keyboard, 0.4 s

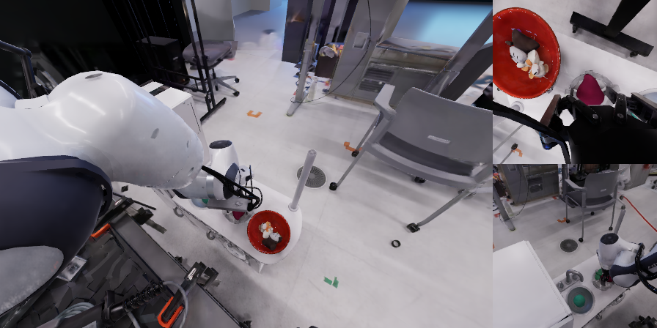R -69 680 298, 7 98 -19, -98 10 15, 76. Camera 719, -4 77 63, 100 5 0

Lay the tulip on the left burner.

> r1 z11
